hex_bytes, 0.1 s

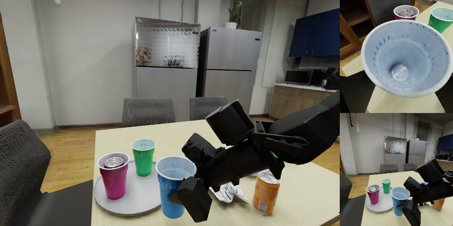R 30 262 322, -69 64 32, 42 0 91, 73. Camera 393, 1 26 96, 100 -3 0

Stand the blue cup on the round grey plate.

87A86D8A07C580582229E
